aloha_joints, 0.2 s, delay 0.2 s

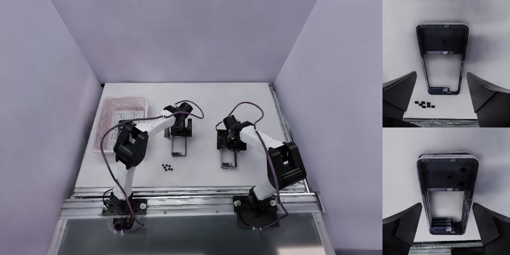R joints 20 90 54 -41 6 24, 267 -211 43, 27 -2 -96, -8 -100 0, 91. L joints -36 121 95 -52 -9 -35, 345 56 41, 26 0 -97, -1 -100 0, 91. Camera -158 5 961, 52 -2 -85, -3 -100 1
[-0.634, 2.110, 1.650, -0.899, -0.151, -0.614, 1.00, 0.346, 1.566, 0.951, -0.709, 0.109, 0.416, 1.00]

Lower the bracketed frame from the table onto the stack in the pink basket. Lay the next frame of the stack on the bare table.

[-0.635, 2.132, 1.596, -0.830, -0.150, -0.617, 1.00, 0.346, 1.566, 0.951, -0.709, 0.109, 0.416, 1.00]
